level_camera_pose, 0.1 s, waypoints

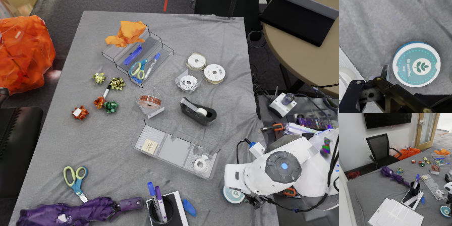R 240 806 106, -1 100 0, 58 1 -82, 87. Camera 852, 0 89 45, 100 0 0
R560702277499600500558501418087

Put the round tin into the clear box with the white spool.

R559710275500600500557500418088
